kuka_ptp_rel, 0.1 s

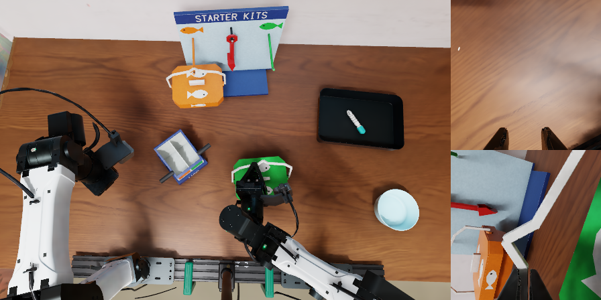R joints 61 83 27 21 59 103, 282 -64 144, 95 -8 -31, -32 -27 -91, 5. L joints 14 85 72 -78 0 54, 244 315 172, 0 1 -100, -65 -76 -1, 20. Camera 145 6 874, 25 1 -97, 3 -100 0

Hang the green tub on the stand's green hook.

R: PTP_REL {A1 -2.33, A2 1.93, A3 0.83, A4 7.43, A5 -0.27, A6 -4.82}
R: GRIP(0.0)
L: GRIP(20.3)
